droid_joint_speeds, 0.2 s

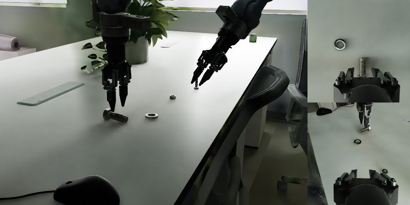R joints 42 28 -117 115 70 1 0, 398 -120 70, 35 61 -71, 86 -50 0, 33. L joints -38 -69 99 -71 14 -42 45, 550 127 46, 0 0 -100, 8 100 0, 48. Camera 101 953 355, 36 -88 -31, -92 -38 0

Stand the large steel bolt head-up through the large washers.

[0.00, 0.00, 0.00, 0.00, 0.00, 0.00, 0.00, 0.68, 0.10, -0.03, 0.01, 0.08, 0.08, 0.02, -0.06, 0.53]
